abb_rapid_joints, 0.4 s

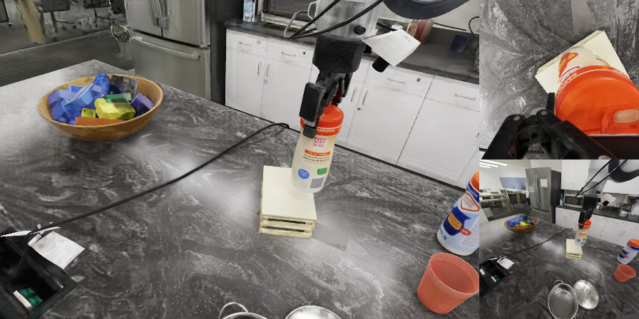R joints 1 -6 4 -114 1 110 8, 531 52 230, 1 1 -100, 6 100 1, 77. Camera 387 559 517, 42 -68 -59, -83 -56 5
MoveAbsJ [0.9,-5.8,4.4,-113.9,0.5,109.6,8.0], vmax, fine, tool0;
g_MoveTo 76.7;

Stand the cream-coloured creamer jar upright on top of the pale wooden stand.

MoveAbsJ [1.2,-0.5,5.0,-108.7,-0.5,109.2,10.7], vmax, fine, tool0;
g_MoveTo 37.2;
